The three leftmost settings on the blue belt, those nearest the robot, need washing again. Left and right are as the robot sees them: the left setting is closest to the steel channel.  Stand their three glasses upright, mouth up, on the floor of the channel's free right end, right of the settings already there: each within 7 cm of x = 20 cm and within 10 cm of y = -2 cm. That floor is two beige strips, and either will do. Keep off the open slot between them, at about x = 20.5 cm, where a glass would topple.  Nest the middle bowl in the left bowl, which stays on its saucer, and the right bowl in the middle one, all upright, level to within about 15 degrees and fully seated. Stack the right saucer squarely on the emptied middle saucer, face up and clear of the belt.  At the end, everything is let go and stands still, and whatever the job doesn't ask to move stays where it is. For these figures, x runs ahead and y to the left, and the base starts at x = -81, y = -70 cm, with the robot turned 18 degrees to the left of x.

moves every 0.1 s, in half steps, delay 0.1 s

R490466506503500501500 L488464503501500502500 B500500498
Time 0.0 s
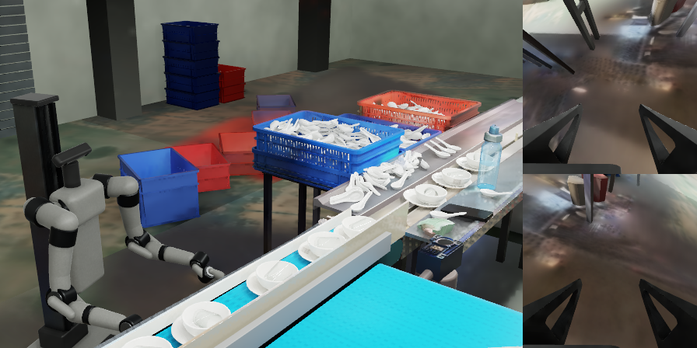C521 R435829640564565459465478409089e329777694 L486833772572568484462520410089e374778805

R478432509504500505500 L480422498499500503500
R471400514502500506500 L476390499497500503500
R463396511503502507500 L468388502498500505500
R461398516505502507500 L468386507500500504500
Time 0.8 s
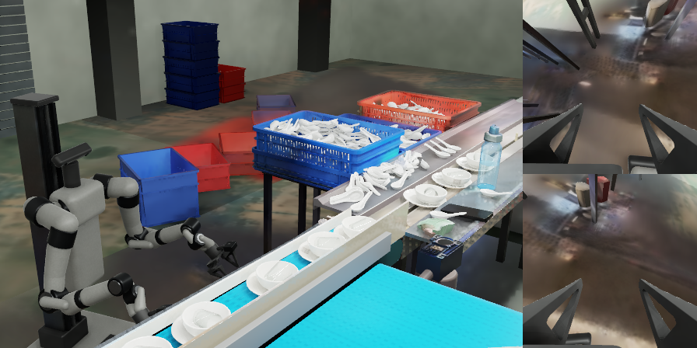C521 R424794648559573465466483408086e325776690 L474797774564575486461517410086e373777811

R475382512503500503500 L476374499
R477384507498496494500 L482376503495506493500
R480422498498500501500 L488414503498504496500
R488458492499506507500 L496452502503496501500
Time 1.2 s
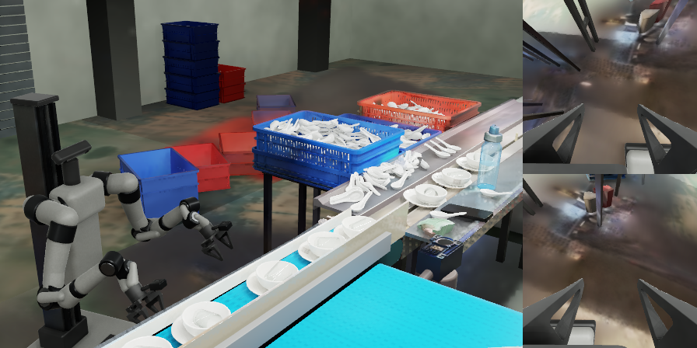C521 R419771651561572467467485407083e326768685 L469774775564575483459516410083e379768815

R488448503501500502500 L490440496498502501500
R486452502501502502500 L489442494496502502500
R491464499500504506500 L495456498501498502500
R490446502501500502500 L493436499497502499500
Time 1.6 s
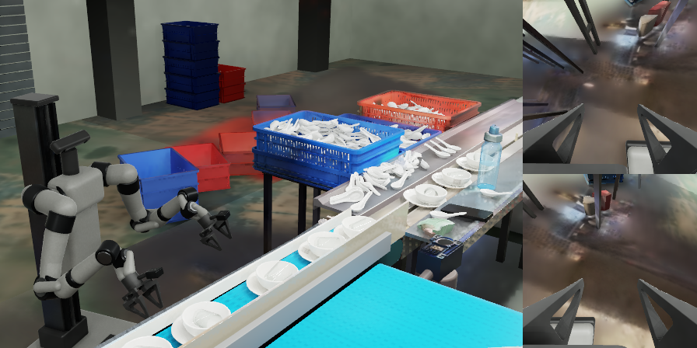C521 R418765652560574468467486407083e325760685 L468767775564576484459516410083e378760816

R489450500502504506500 L489442494498500505500
R489422500498498496500 L492414497494504496500
R490444502501500502500 L493438494496502500500
R491464499501506508500 L496456495502496504500
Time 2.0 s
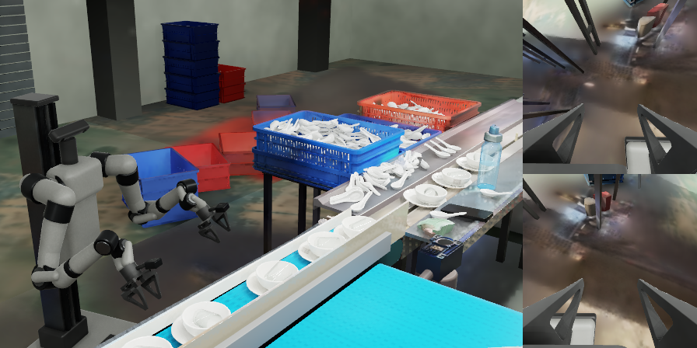C521 R417756653560574469467487406083e324751686 L466758775563576482458514410083e377750816

R492446501501500502495 L496438500498500501495
R490452497502502504495 L493442494496502502495
R494462496500504506500 L498456496501498502500
R494442500499500503500 L497436497499502498500
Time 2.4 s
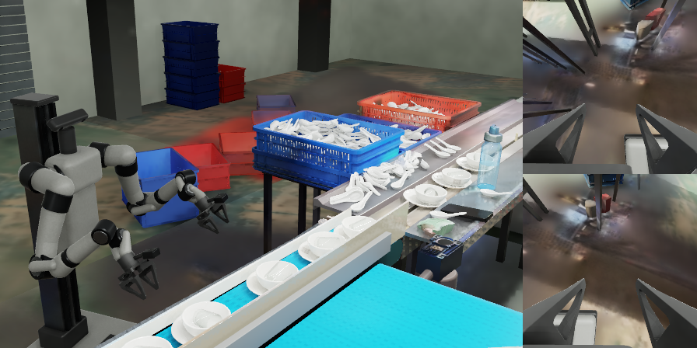C521 R416749653558575469467487406078e323741686 L465750776562577484458515410078e375741817

R493444499500504504500 L495436493499500503500
R493418494497498497500 L498410496494504496500
R492442497500504506500 L497434493499498503500
R493422494499498498500 L501412497496502495500
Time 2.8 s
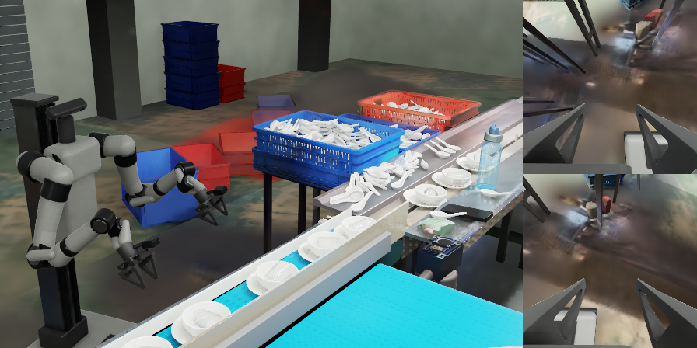C521 R416737654559575469468487406078e322730687 L465738776562576483458515410078e375730817

R495442498501500502500 L498436494497502499500
R494464496499506509500 L498458494500496504500
R496442495497502503495 L501432497499500498495
R493448499502504506495 L496440491499500503495
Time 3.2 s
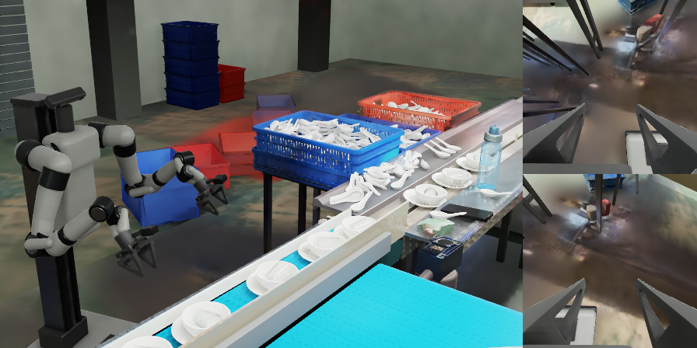C521 R416729655558576471468488406076e322720686 L464730776561577483458514410077e375720817

R494420490497500497500 L501412497496504495500
R496438495498504505500 L498432496499498503500
R496418495497498499500 L502414499496504495500
R497442499501500502500 L500432496499502498500
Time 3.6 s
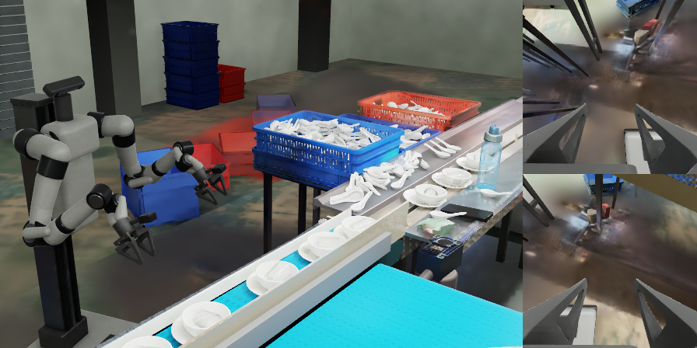C521 R415718654559575470469488406073e321712686 L464720776562576483457514411074e375711817

R494462492499506507500 L499456492502498504500
R496440495499502503500 L499434492497502499500
R494446496502502504500 L499434492498498501500
R494420492497500497500 L500410496494504496495
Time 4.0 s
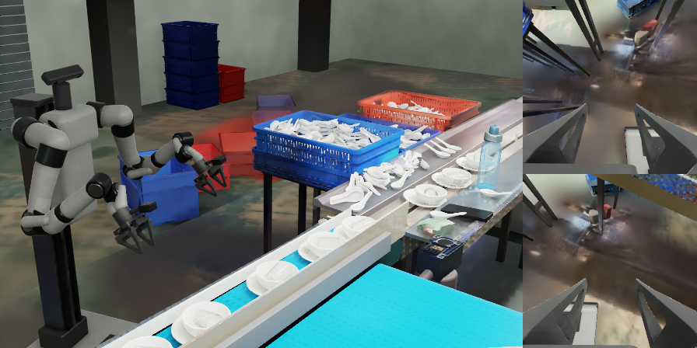C521 R415710655559576471469488406073e321702686 L464710776562577483457515411074e375701817

R497438497498502505500 L497434493499500503495
R495420493497498499500 L502414499496504495500
R495440498500504506500 L500434496497500499500
R494464492499506507500 L499456492500498504500
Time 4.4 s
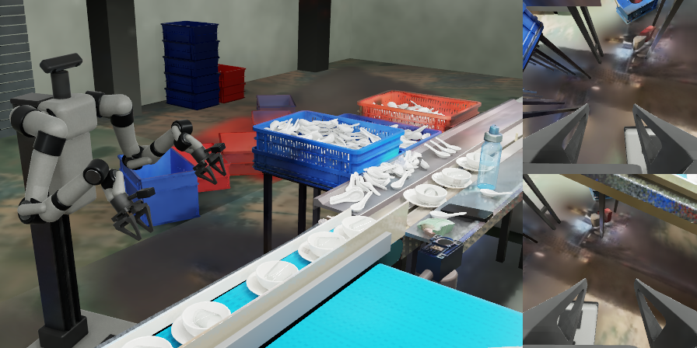C521 R415698654559575471469488406073e321691686 L464699777562576482457514411069e375691818

R497440497499502503495 L500434494498502501500
R496446495502502504495 L499434492498500501500
R494418492497500497500 L503410497498502494500
R496440495499502503500 L500432494501498502500
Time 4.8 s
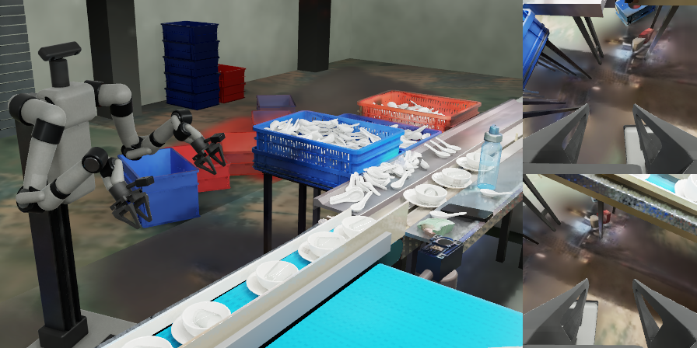C521 R415688655559576472469488406068e321680686 L464688776561577482456514411069e375679819

R493424494499494503500 L501422502499510503500
R495446498500498506500 L501438502500506504500
R493426492497496508500 L506420510502508504500
R493440499503482512500 L505440513502522510495
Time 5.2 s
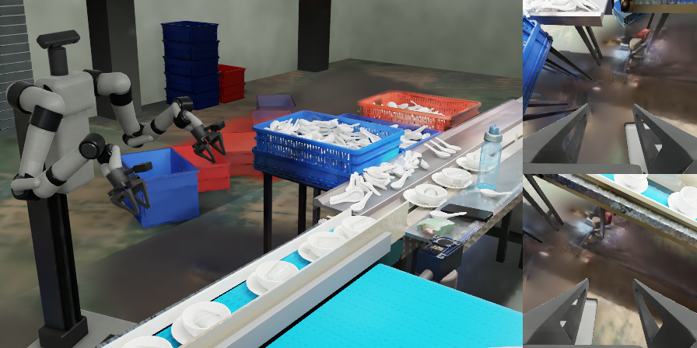C521 R414677656559576475473489404068e319667680 L463678777558579479451512413069e377665826

R488454498503470518500 L511454526505534511495
R487478488500470522500 L516474534506538510500
R487492495501468519500 L509488533507538512500
R487498501503464518495 L508492536508538514500
